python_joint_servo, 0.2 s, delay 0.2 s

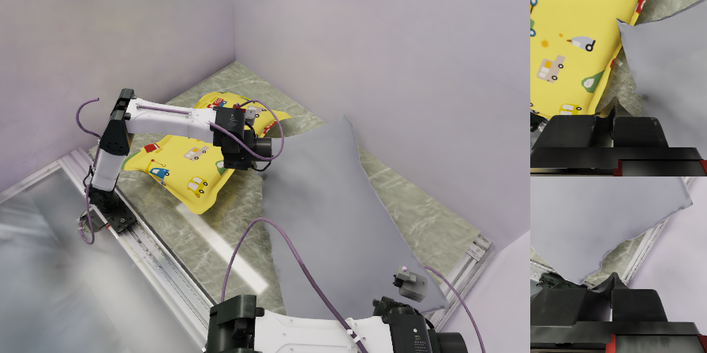R joints -46 86 79 -72 -30 -68, 239 -465 193, 47 24 -85, 44 -90 -1, 0. L joints -45 119 110 -79 -38 -86, 337 70 153, 45 41 -80, 66 -75 -2, 0. Camera -17 -402 951, 39 41 -83, 72 -69 0
right.servo_j([-0.798, 1.493, 1.379, -1.264, -0.525, -1.191])
right.gripper.move(0.000)
left.servo_j([-0.794, 2.084, 1.924, -1.383, -0.656, -1.493])
left.gripper.move(0.000)

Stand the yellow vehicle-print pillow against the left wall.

left.servo_j([-0.793, 2.096, 1.673, -1.117, -0.691, -1.489])
